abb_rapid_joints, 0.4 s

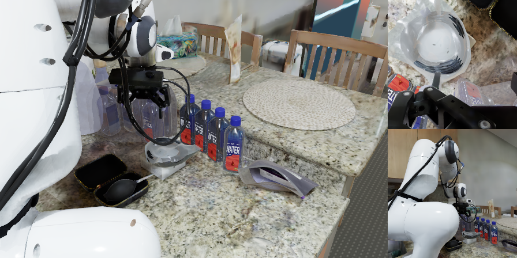R joints 43 19 -11 -109 4 129 3, 520 347 171, 1 1 -100, -48 88 0, 88. Camera -96 -276 659, 69 50 -52, 59 -81 0
MoveAbsJ [43.5,18.5,-10.5,-109.5,4.5,129.3,2.8], vmax, fine, tool0;
g_MoveTo 87.6;

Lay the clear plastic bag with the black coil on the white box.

MoveAbsJ [43.4,18.4,-10.0,-109.9,3.6,128.3,3.3], vmax, fine, tool0;
